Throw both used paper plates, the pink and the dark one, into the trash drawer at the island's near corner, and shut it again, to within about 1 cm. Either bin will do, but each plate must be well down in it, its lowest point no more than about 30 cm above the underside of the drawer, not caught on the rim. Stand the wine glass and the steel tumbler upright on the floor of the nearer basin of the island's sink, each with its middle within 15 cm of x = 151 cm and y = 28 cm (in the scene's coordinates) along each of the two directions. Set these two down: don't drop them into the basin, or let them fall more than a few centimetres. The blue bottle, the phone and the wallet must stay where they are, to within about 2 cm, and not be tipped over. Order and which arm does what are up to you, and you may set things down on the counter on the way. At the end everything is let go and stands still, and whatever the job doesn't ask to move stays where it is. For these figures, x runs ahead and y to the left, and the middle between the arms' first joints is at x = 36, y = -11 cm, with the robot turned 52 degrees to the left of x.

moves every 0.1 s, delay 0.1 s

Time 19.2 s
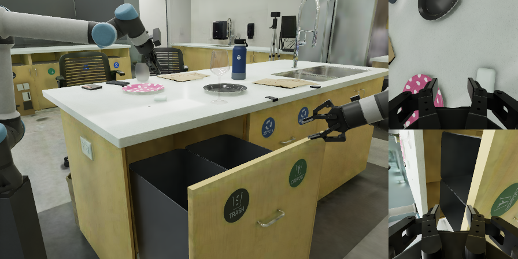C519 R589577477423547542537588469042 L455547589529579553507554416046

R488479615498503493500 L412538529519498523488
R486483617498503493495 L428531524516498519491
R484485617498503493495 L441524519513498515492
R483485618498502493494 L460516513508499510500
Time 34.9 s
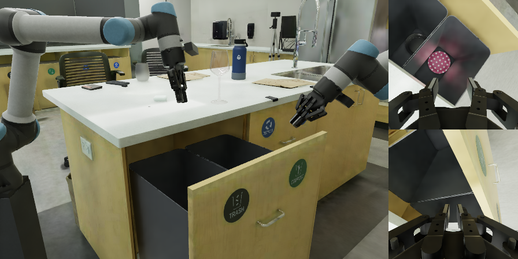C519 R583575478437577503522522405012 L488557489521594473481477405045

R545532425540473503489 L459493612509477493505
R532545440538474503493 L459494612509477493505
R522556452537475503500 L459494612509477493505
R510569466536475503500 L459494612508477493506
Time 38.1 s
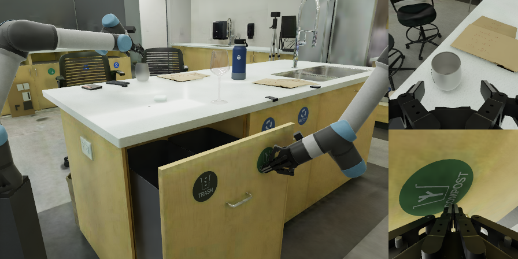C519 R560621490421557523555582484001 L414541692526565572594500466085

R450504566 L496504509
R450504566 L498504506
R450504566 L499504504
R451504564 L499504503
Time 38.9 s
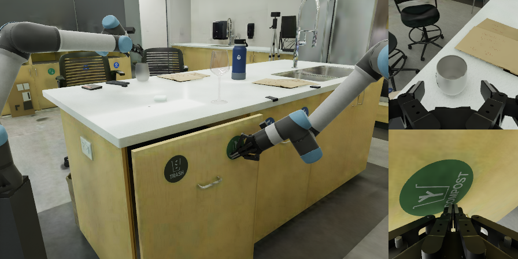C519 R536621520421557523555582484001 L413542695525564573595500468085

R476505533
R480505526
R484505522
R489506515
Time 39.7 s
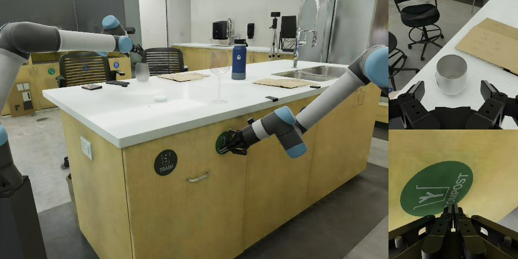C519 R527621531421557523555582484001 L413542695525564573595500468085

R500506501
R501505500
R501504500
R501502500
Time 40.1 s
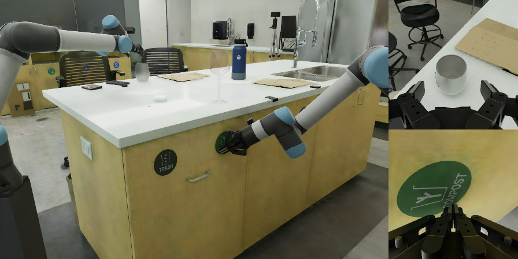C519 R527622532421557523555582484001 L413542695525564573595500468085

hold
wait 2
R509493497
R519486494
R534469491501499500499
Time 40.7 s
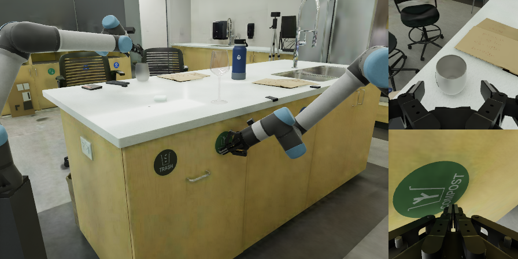C519 R528622531422558523556582484001 L413542695525564573595500468085

R546453489502499500499
R545431495508495498499
R541414502513492496499
R528401512519488493499
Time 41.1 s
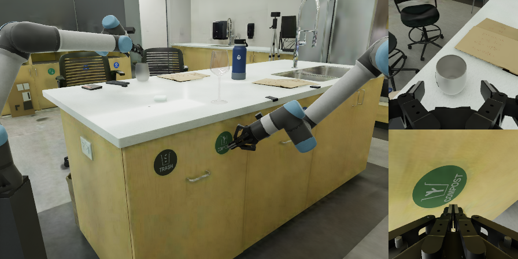C519 R536614530422558523557581487001 L413542695525564573595500468085

R518393519524485491499
R509389525527483490499
R504386528528482490499
R501384531530481489499
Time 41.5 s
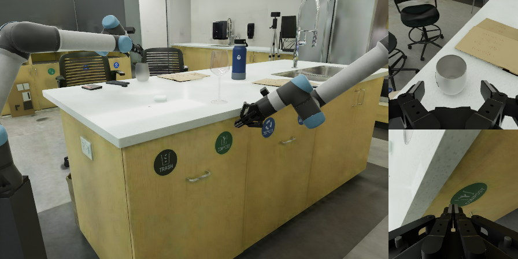C519 R542590534424560525563577508001 L413542695525564573595500468085

R500383533532481489499
R499384536534479488514
R499385538536478487508
R499389540538477486534
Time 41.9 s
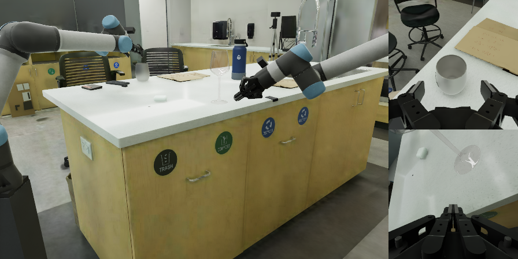C519 R541565541425560528566565537001 L413542695525564573595500468085

R500393542539476485534
R500400542539476485540
R500407543540476485540
R500417540537477486540
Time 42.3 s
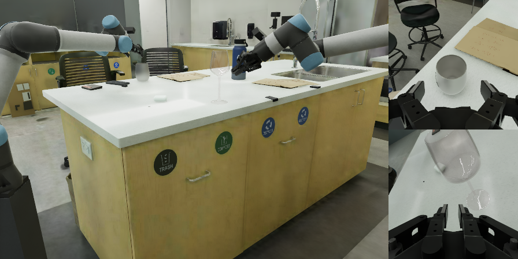C519 R540541551427560532563540567026 L413542695525564573595500468085

R500426537535478487540
R500440530529482489540
R500453525523486491535
R500468517516491494530
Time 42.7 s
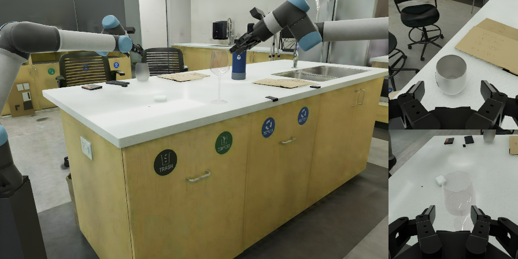C519 R540523560427559536551512585061 L413542695525564573595500468085

R500480511510495497519
R500488506505497499506
R500493503503499500500
R500496501
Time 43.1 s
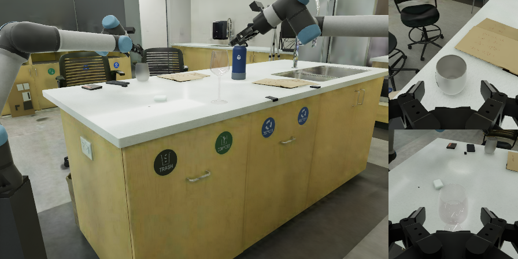C519 R540518563427558537546501589085 L413542695525564573595500468085

R500497500
R500497500
R500498500
hold
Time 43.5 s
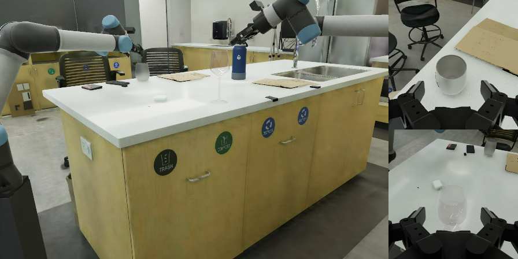C519 R540517564427557538546500589085 L413542695525564573595500468085

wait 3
R491507503 L502508510
R483515507 L505515520
R475521511 L507523530
R470526513 L509528536
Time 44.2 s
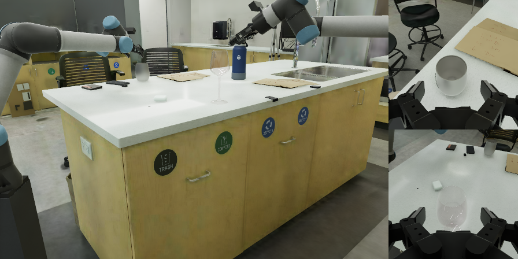C519 R539518565427557538546500589085 L414543697525564573595500468085

R469527514 L509530537
R470526514 L509529535
R471525513 L509528532
R472524513 L509527531
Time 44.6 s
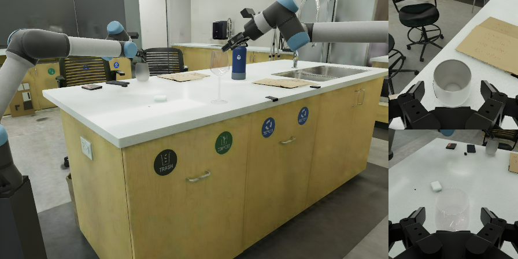C519 R532524568427557538546500589085 L416550705525564573595500468085

R474522512 L509525528
R475520511 L508524526
R482515508 L506518519
R487511505 L503513513
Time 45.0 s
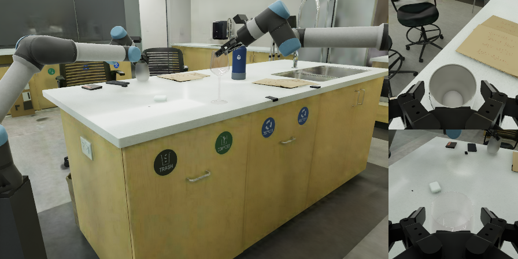C519 R525529571427557538546500589085 L418555712525564573595500468085

R493507502 L501508507
R496504500 L500505504
R498503500 L500504502
R498502499 L500503501
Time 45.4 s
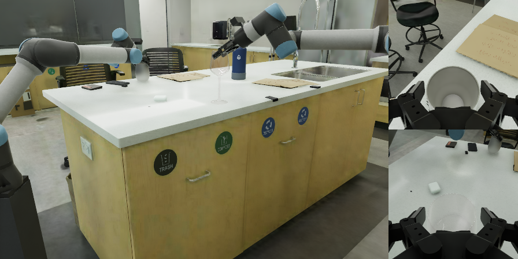C519 R523531573427557538546500589085 L419558714525564573595500468085

R499502499
hold
hold
hold
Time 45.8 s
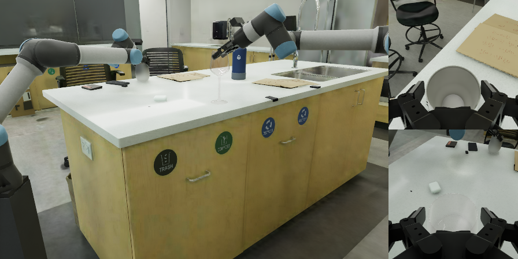C519 R523531572427557538546500589085 L419558714525564573595500468085

hold
R500500500500500500485 L500499500500500501491
R500500500500500500485 L500499500500500501491
R500499500500500500476 L500499500500500500482
R500499500500500500476 L500498500500500500482
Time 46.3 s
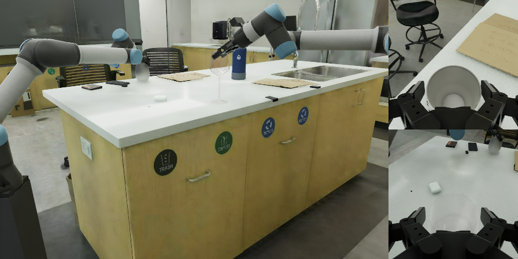C519 R523531572427557538546500589081 L419558714525564572595500468081

R500499500500500500460 L500498500500500500460
R500499500500500499460 L500498499500500500460
R500499500500500500460 L500498500500500500460
R500499500500500500460 L500498500500500500460
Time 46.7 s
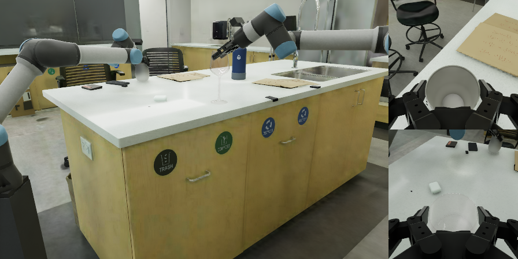C519 R523531572427557538546500589072 L419558714524565572595500468076

L500498500
hold
hold
hold
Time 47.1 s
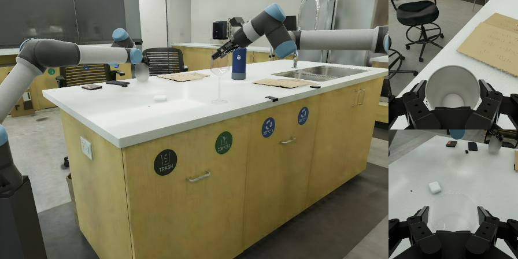C519 R523531572427557538546500589072 L419558714524565572595500468076

hold
R500488501 L501488500
R501477501 L501477499
R509467508 L508466492500502500490
R518461516500502500490 L514458484500503500490
R537468533500504500490 L531464466500507500490
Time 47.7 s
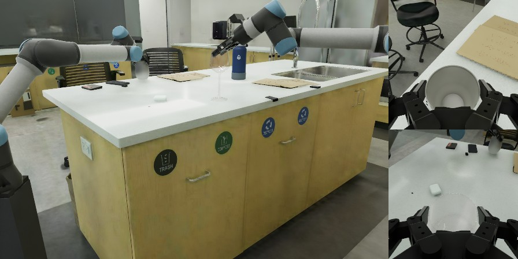C519 R523527573427557538546500589072 L419554714524565572595500468076

R554475547500507500490 L545472450500511499490
R569484560500509500490 L558482436500514499490
R579492569500510500490 L566490427500516500490
R585496574500511500490 L571495421500517500490
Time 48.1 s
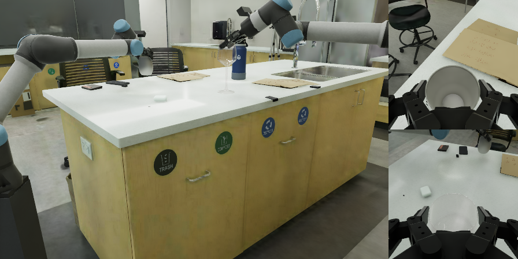C519 R534521582429557541550500586072 L428547704530565570592500461076

R589497576500511500490 L573498419500518500490
R590498577500511500490 L574499417500518500490
R591499577500511500490 L575500417500518500490
R591499577500511500490 L575500416500518500490
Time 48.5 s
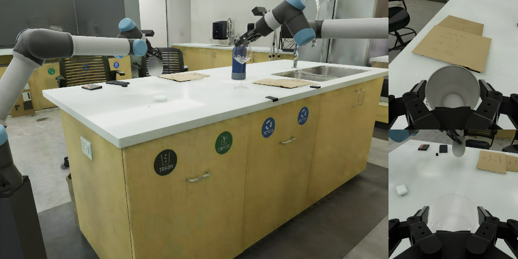C519 R553521600433557547558500582072 L446546686540565565585500448076

R592499577500511500490 L575500416500518500490
R592499577500511500490 L574500416500518500490
R592499577500512500490 L574500416500518500490
R591499577500512500490 L574500416500518500490
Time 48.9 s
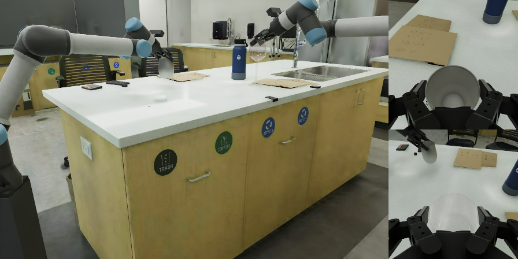C519 R575521619438558553565500576072 L464546666549565559577500436076

R591500577500512500490 L574500416500519499490
R591500577500511500490 L574499416500519499490
R591500577500511500490 L574499416500519499490
R592500576500511500490 L574499415500518500490
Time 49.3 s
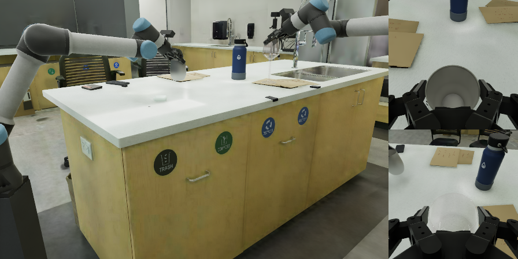C519 R595521638443558559572500569072 L482546647557565551566500425076

R592500576500511500490 L574500415500518500490
R592500576500512500490 L575501416500518500490
R591500576500512500490 L575502416500518500490
R591500576500512500490 L575503416500518500490
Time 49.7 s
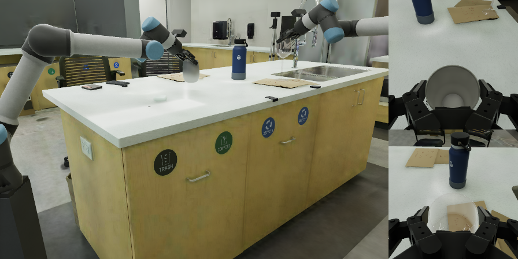C519 R617521656449558564578500562072 L499545627564564542554500416076

R591501577500511500490 L575503416500518500490
R591501577500511500490 L575503416500518500490
R591502577500511500490 L575503416500518501490
R591502578500511500490 L571504420500518501490
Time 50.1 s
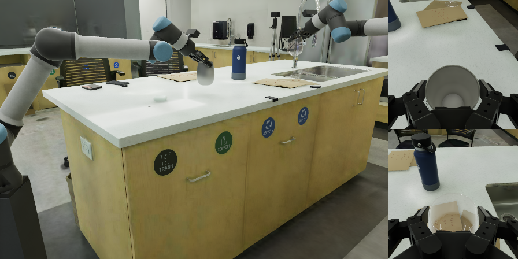C519 R638521675455557569584500555072 L517545607570564532541500409076

R591502578500511500490 L568505423500517501490
R591502578500511500490 L557511436500514500490
R591502578500512500490 L546518447500512500490
R591503577500512500490 L533526462500508500490
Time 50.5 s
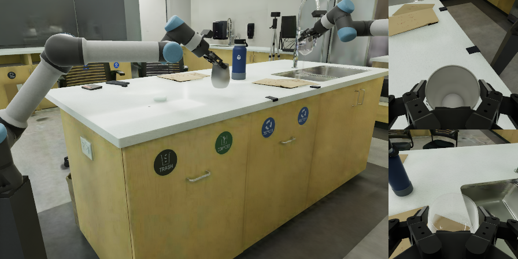C519 R659522693462557573588500547072 L533546590574564522529500404076

R591503577500512500490 L523532474500506500490
R591503577500511500490 L514533484500503500490
R592503577499511500490 L508533490
R591504577499511500490 L505527494
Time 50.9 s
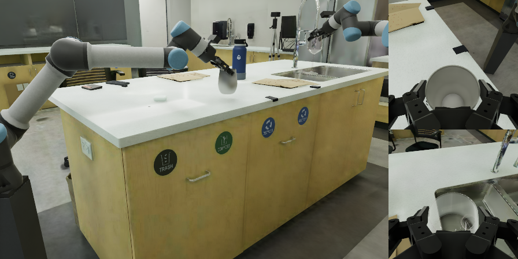C519 R680522712469557576593500538072 L539551583575564518523500403076

R591506576499511500490 L503520496
R582517570500510500490 L502514497
R574527563500508500490 L501510498
R560543552500506500490 L501508498
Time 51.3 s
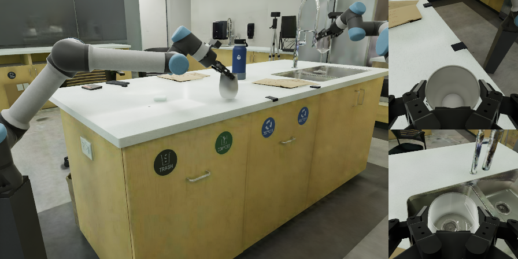C519 R700523730476557578595500530072 L540555582575564518523500403076

R549555544500504500490 L501507499
R539565537 L500505499
R533570532 L500503500
R529574529
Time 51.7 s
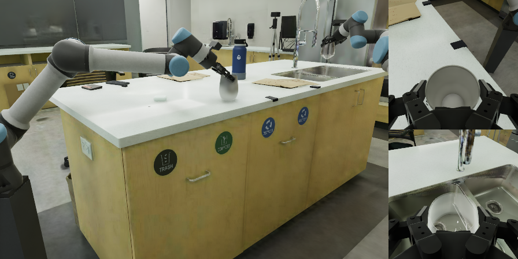C519 R712535742479557579597500526072 L540557581575564518523500403076

R527576527
R522576521
R518575516 L500498500
R513570510 L500498500
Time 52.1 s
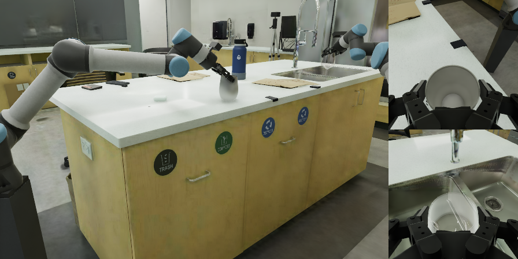C519 R718552748479557580597500526072 L540558581575564518523500403076

R509566506 L500498500
R506558503 L500498500
R504551501 L500498500
R504543500 L500498500
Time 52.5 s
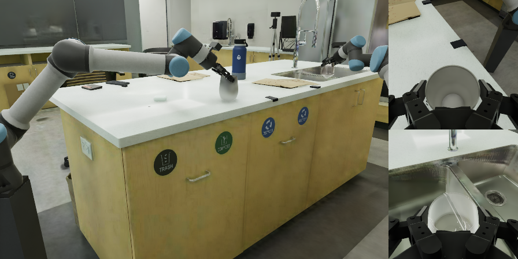C519 R720567750479557580597500526072 L540558581575564518523500403076

R503537500 L500498500
R503527500
R503519500
R503512499
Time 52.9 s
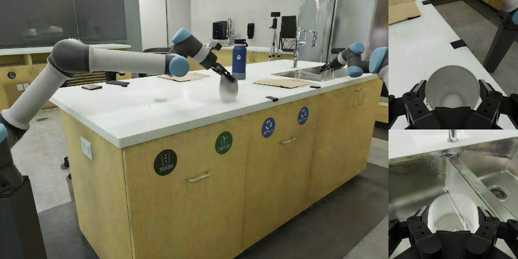C519 R720575750479557580597500526072 L540558581575564518523500403076

R503508499
R503505499
R503503500
R502501500
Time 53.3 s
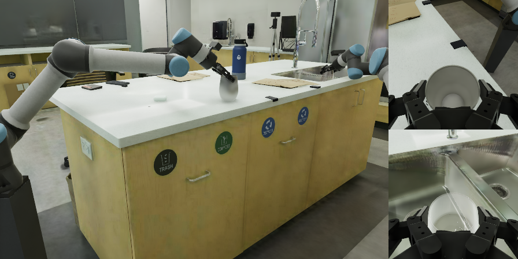C519 R720578750479557579597500526072 L540558581575564518523500403076

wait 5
R499498500
R499498500
R499498500
R499498500
R499498500
R499498500
R499498500
hold
hold
hold
R500499500500500500514 L500500500500500500514
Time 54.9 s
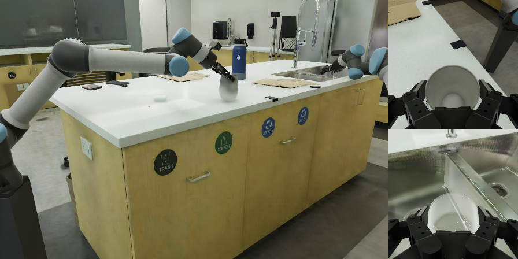C519 R721578750479557579597500525072 L540557581575564518523500403076

R500499500500500500513 L500500500500500500509
R500498500500500500513 L500500500500500500509
R500499500500500500513 L500500500500500500509
R500499500500500500513 L500500500500500500509
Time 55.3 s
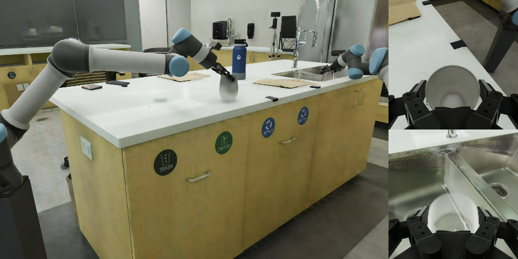C519 R720578750479557579597500525079 L540557581575564518523500403081

hold
R502493491 L491493498
R505486481 L483485496
R507478467 L470475493
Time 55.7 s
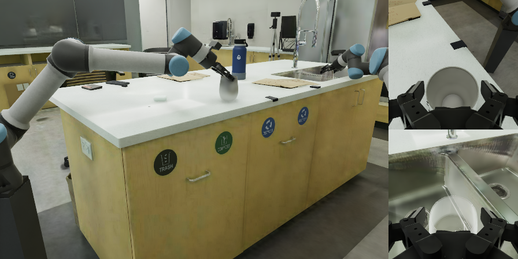C519 R720577750479557579597500525085 L540556581575564518523500403085

R510471456 L460468491
R500470446499499499500 L450462489
R490470440498497499500 L444460487
R468475434497495498500 L432456485
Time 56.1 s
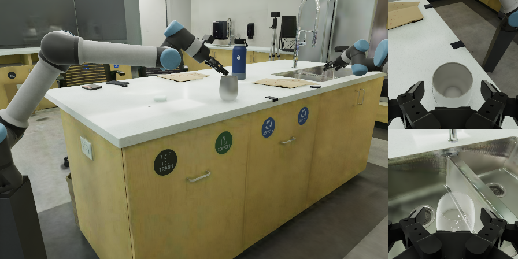C519 R721570741479557579597500526085 L531549579575564518523500403085

R450480430496493497500 L423453482
R434484427495491496500 L414450480
R424487425494490496500 L409449479
R419488424494490496500 L412452480
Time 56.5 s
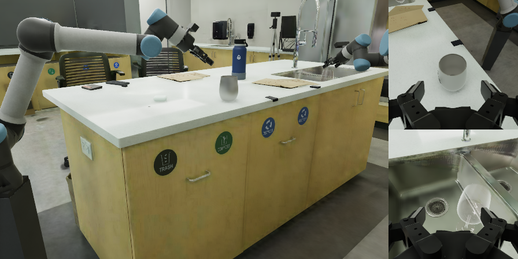C519 R711564725476560576595499531085 L514537575575564518523500403085

R417489423494490496500 L417456481
R416489423494490495500 L431465484
R416490423494490495500 L445473487
R416490423494490495500 L463483491
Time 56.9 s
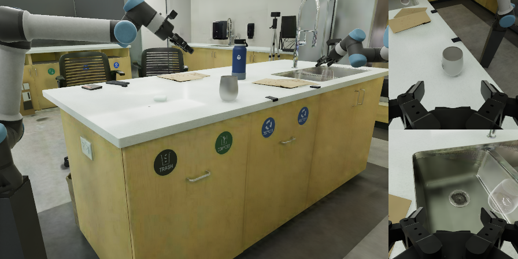C519 R691560707472564571592497538085 L494525571575563518523500403085

R416490423494489495500 L477491495
R416490423494489496500 L488497497
R416490423494489496500 L494501499
R416490423494490496500 L497503499
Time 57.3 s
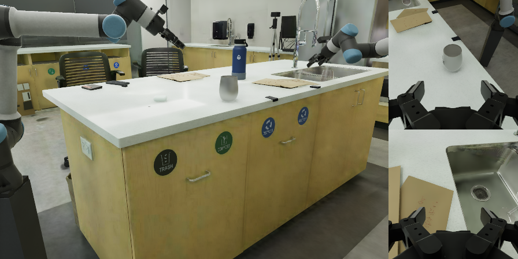C519 R671557689469568566588496547085 L487521569575563518523500403085

R416490423494490496500 L499503500
R416490423494490495500 L499503500
R416490423494490495500 L500503500
R416490423494490495500
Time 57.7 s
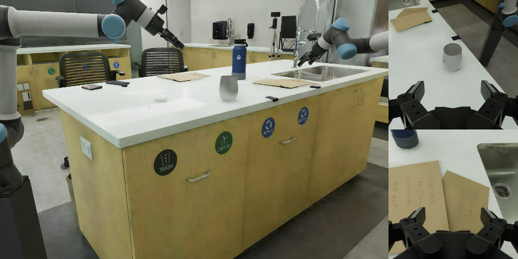C519 R650553671466572560584495554085 L487522569575564518523500403085

R416490423493490495500
R416490423493490496500
R417488423494490496500
R416488423494489496500
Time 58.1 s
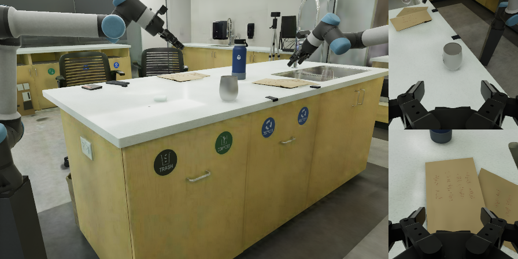C519 R630551652464577553579495561085 L487522569575564518523500403085

R416487424494489496500
R416487424494489496500
R416487424494490495500
R416489424494490495500
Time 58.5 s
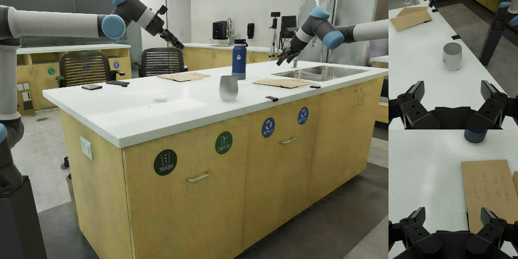C519 R610547634462580546573496568085 L487522569575564518523500403085

R416490425494490495500
R415491425494490495500
R415491425494490495500
R415491425494490495500
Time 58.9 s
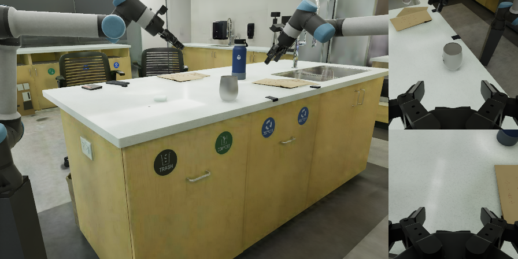C519 R590543616461583539567496574085 L487522569575564518523500403085

R415491424494490495500
R415492424494490495500
R415492424494490495500
R420493429494490496500
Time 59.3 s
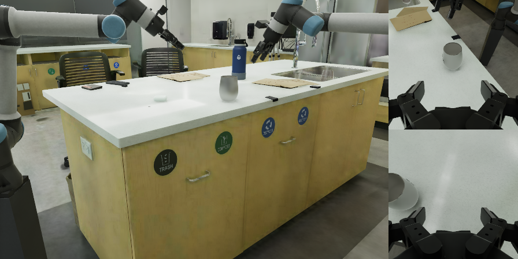C519 R569539598461586532560498580085 L487522569575564518523500403085

R426494434495491496500
R439497447495492496500
R451499457496494497500
R467502472497496497500
